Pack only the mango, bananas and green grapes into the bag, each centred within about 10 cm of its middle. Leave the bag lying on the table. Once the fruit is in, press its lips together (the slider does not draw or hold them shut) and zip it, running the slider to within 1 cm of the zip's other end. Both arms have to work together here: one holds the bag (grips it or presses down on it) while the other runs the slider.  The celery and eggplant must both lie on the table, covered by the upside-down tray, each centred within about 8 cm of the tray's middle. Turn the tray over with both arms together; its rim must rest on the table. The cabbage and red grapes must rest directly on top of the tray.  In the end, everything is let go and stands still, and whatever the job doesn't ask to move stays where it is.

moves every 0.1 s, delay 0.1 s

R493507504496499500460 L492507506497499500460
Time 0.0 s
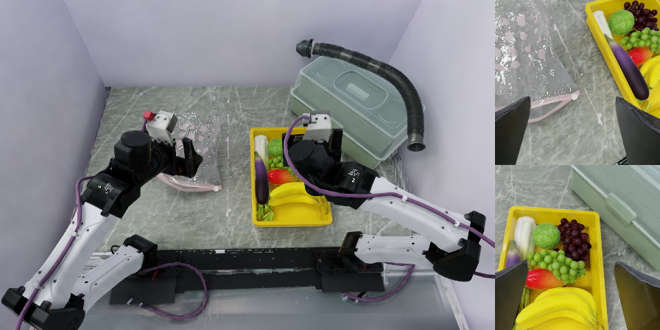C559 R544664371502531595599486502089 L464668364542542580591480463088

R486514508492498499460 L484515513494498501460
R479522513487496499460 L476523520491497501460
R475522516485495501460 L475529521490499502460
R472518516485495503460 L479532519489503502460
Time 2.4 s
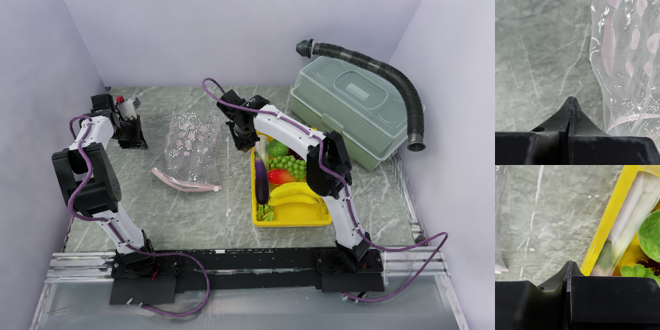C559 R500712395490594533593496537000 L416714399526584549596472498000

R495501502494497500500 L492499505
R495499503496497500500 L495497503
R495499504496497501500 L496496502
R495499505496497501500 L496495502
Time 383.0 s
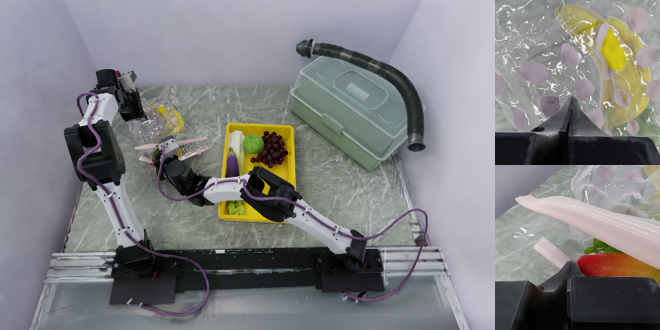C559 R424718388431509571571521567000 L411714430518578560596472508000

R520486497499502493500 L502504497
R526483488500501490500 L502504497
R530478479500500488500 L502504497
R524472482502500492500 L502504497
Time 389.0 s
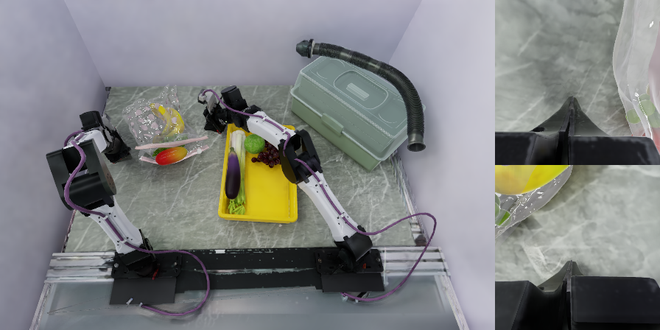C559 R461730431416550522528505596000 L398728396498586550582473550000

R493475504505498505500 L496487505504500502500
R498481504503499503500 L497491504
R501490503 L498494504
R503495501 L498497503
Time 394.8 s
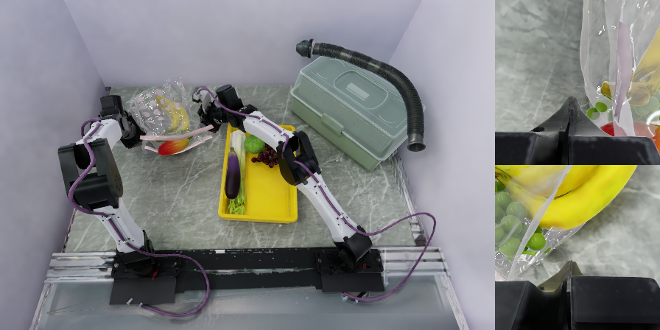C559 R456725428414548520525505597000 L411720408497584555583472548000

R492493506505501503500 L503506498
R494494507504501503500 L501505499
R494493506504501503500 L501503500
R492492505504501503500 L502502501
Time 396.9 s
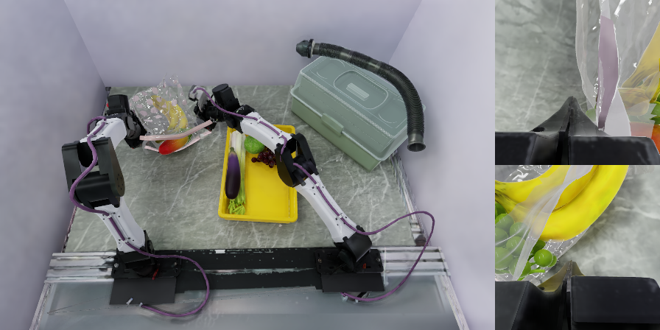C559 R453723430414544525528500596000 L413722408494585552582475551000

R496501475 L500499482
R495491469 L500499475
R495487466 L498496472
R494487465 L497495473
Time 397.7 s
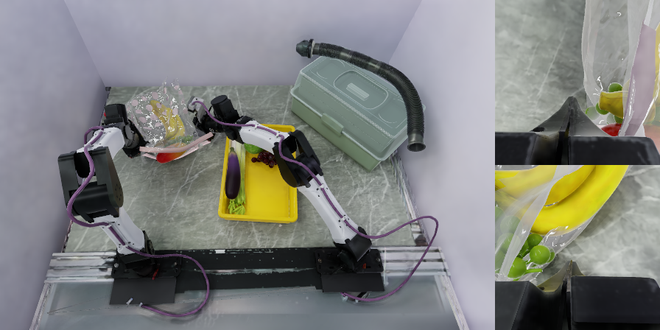C559 R452726421413544525527500596000 L413723397493586550581476553000

R497486477 L498494488504503499500
R497485479 L498494490504503499500
R498485480 L500494490504503499500
R498485479 L501495488504503499500
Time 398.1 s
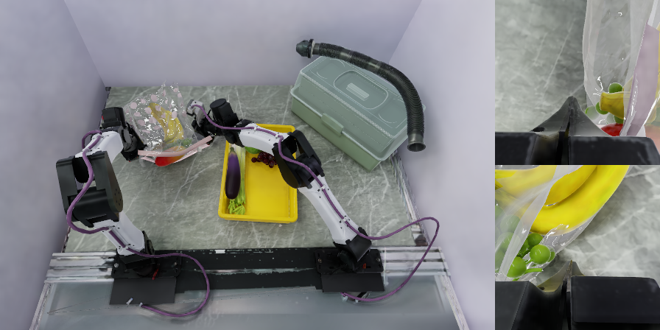C559 R452726418413544524527500596000 L413722395493586550581476553000

R498485478 L500494488504503499500
R498484480 L500495490504503499500
R498484483 L500495493504503499500
R499484486 L501495496504503499500
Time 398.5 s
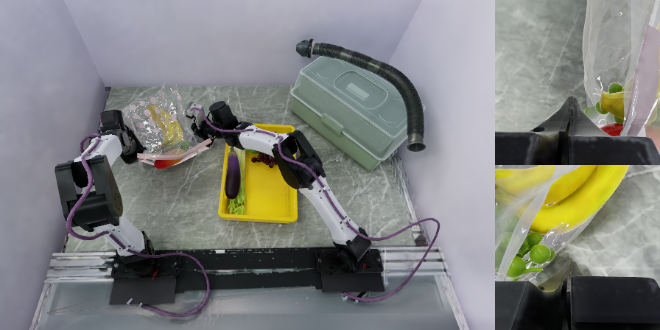C559 R452727415414544524527500596000 L412722392493586550581476553000

R499484488 L501495497504503499500
R499484488 L501495497504503499500
R499484488 L501495498504503499500
R499484488 L501495498503503499500
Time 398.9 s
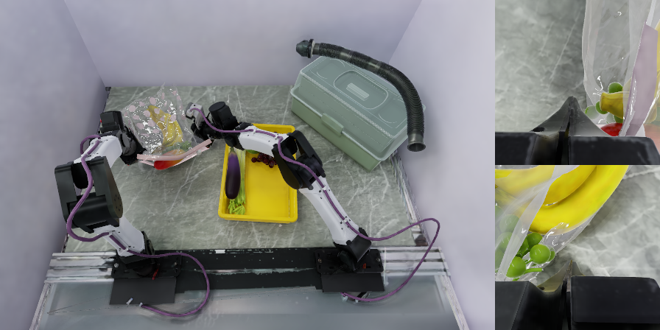C559 R451727414414544524527500596000 L412722391493586551582476552000

R500484491 L502495501503503499500
R500484495 L503497502502502499500
R500486497 L504498503502502498500
R500488498 L504499502
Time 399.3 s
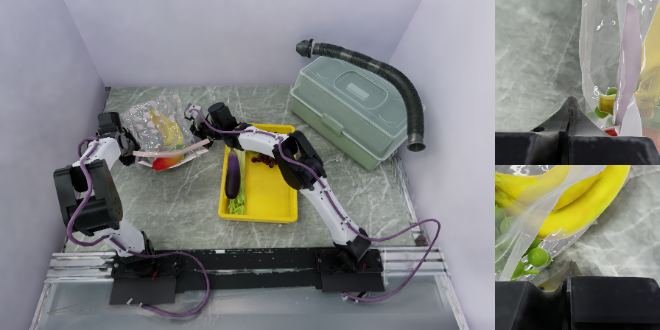C559 R451726413414545523526501596000 L412721391493585552582475551000

R500487498 L504499502
R500487498 L504499502
R500487498 L504499502
R504487501 L500500499
R508486503 L496500497
R511485506 L492501494
R515485509 L488501492
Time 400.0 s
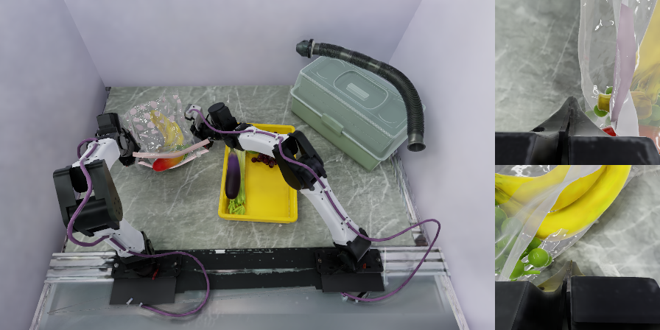C559 R452726412414545522526501597000 L412721390496585553582472550000

R523480515500500500500 L481496488
R532478520 L475492483
R542473527500503497500 L472479485500501503500
R551470534501504496500 L473469486500502505500
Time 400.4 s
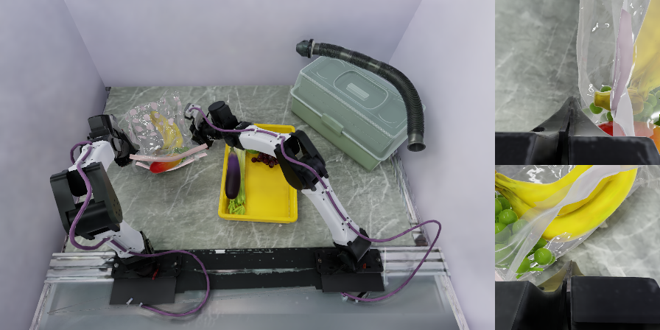C559 R451720409412544517521503598000 L408718389499582558582468547000

R551479535501506495500 L478473489498502505500
R554486530502508494500 L482468495500503506500
R554492521504508493500 L485468497500504506500
R555494512505508492500 L486465498500504506500
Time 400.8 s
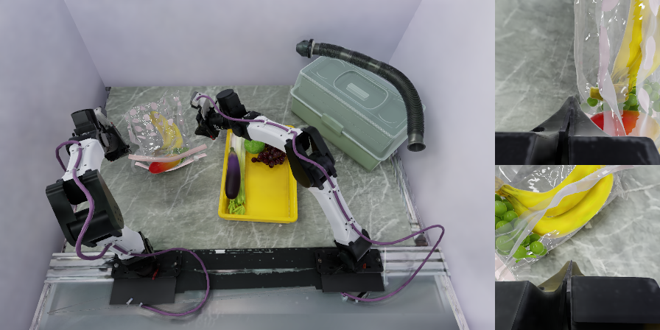C559 R458712413411543518521502598000 L405708391500578563584466542000

R548494514506508493500 L486471498499502506500
R549489513510509494500 L488474504499502506540
R552489509514511494500 L490478510499501506540
R559490503516513493500 L491477517499501506540
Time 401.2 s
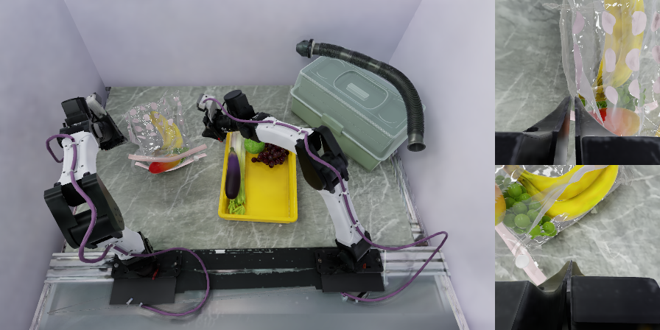C559 R465709407412545519520498598000 L404697394502573568587466534022

R551489511515513494500 L490487514498500506532
R546483513518513495500 L494500521495499505528
R544485510519513495500 L496511525494497505517
R550493499518513493500 L496512536494496505500
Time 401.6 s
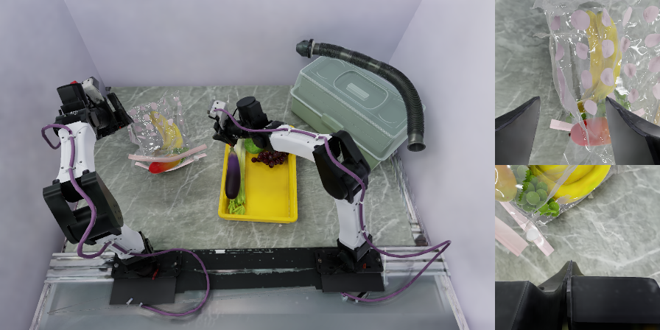C559 R476703401414543529524485596000 L405688403504568573590466527069

R543495503515512493500 L492512529494494505500
R533493507517512493500 L487508532496492506500
R526495510518512491500 L485505535498490507500
R526504504518511489500 L486504542499490508500
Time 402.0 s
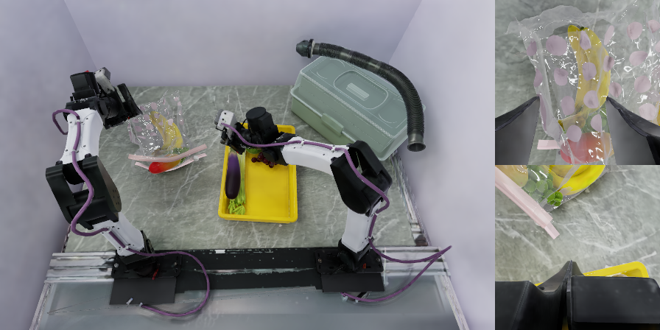C559 R481699394415539536526471592000 L409688413506568573591466525069

R525507508514511489500 L487507535498491507500
R523505511515511489500 L484511535497490507500
R519504513516512488500 L480514537497490507500
R517507508517511487500 L480515544497490507500
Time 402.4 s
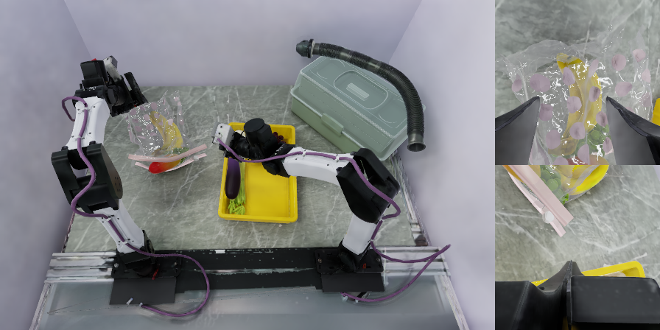C559 R481698388417539540524459588000 L410688425505566575591467524069

R518508509514511488500 L481517534497490506500
R518508511515511488500 L479522532495490506500
R518507513516512488500 L475525532495490505500
R514507509518512487500 L471526540495490505500
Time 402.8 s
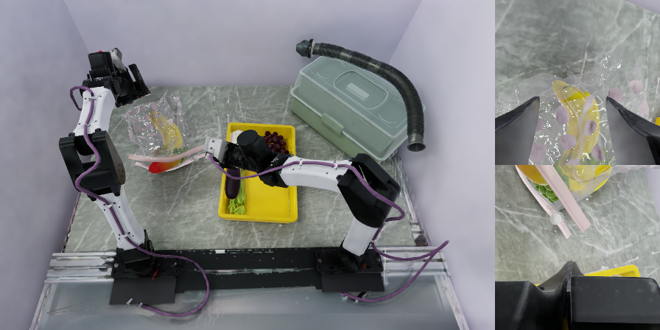C559 R478698381419539544520447583000 L410690438504565576592467523069

R515507511515512488500 L474528529493491505500
R513506508518512487500 L476539521490491503500
R512506506521513485500 L478545515487491502500
R506510502525513482530 L480549509485492500500
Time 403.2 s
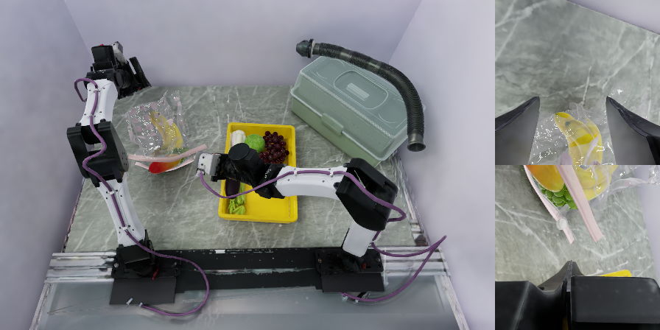C559 R474698374421537549515435574000 L407695448504565576591467524069

R502513500527512481530 L482555502482492499500
R498521509527513479526 L485558492480493497500
R497530516527515477500 L486554489480493497500
R492533523527515476500 L486541489485494499500
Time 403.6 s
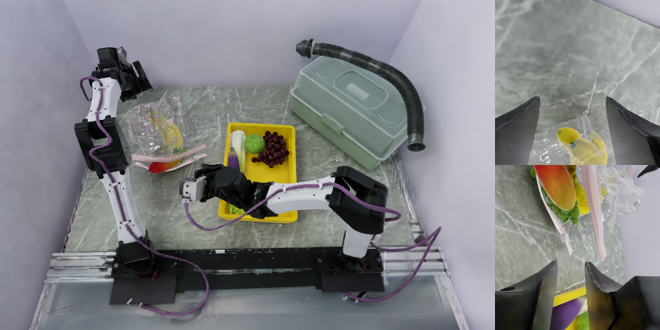C559 R467701364423534555505418558030 L407706451506573569590465528069

R488524527527514479500 L486530489488494500500
R493511531523513485500 L486521489490494502500
R497506533520513488500 L485518491492494502500
R501506532518513489500 L484517491492494503500
